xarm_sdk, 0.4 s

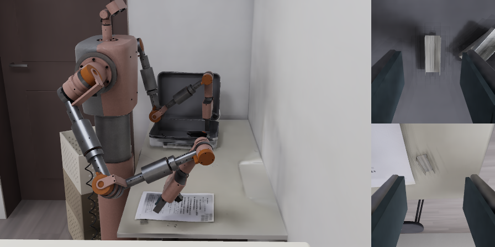R 283 -465 80, -53 0 -85, 1 -100 -1, 33. L 410 418 55, 0 0 -100, -8 -100 0, 33. Camera 518 -1776 879, -10 93 -34, 99 10 0
right.set_servo_cartesian([283.2, -464.7, 79.8, -179.4, 31.9, 0.7])
right.set_gripper_position(354)
left.set_servo_cartesian([410.2, 417.7, 55.3, 179.9, 0.1, -4.6])
left.set_gripper_position(362)

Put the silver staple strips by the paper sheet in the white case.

right.set_servo_cartesian([283.3, -464.7, 79.8, -179.5, 31.9, 0.6])
right.set_gripper_position(353)
left.set_servo_cartesian([412.8, 417.0, 132.8, 179.9, -0.3, -4.6])
left.set_gripper_position(367)
